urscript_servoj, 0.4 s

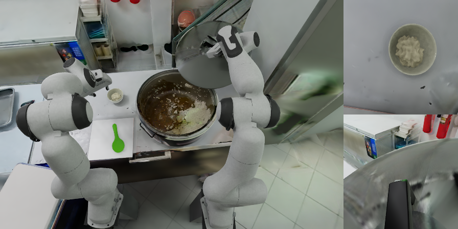R joints 0 29 -2 -83 57 132 -41, 784 -256 647, 49 59 -64, 77 -63 0, 21. L joints 9 13 4 -124 -25 137 52, 560 400 471, 11 -25 -96, 39 -88 27, 76. Camera -165 -37 1478, 50 0 -86, 4 -100 2
servoj([-0.0020, 0.5033, -0.0431, -1.4551, 1.0007, 2.3025, -0.7093]) # right
rq_move(187) # right
servoj([0.1552, 0.2198, 0.0685, -2.1688, -0.4293, 2.3984, 0.9042]) # left
rq_move(7) # left

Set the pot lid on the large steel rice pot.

servoj([0.0094, 0.3921, -0.0117, -1.6414, 1.0350, 2.2836, -0.7126]) # right
rq_move(255) # right
rq_move(2) # left
